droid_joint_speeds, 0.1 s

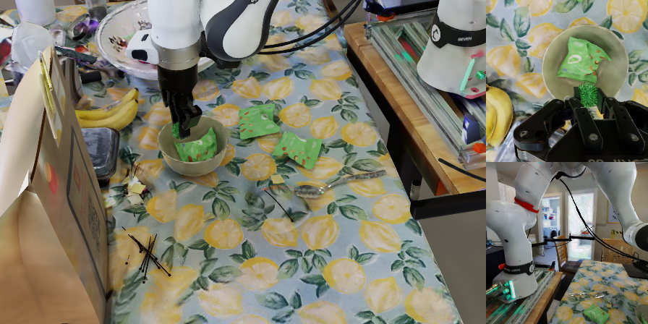R joints 7 33 -6 -118 4 151 -18, 591 -1 108, 1 -2 -100, -26 97 -2, 27. Camera 762 1011 998, -20 -69 -70, -96 28 0

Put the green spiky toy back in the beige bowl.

[-0.01, 0.01, 0.00, 0.01, 0.00, 0.00, -0.01, 1.00]
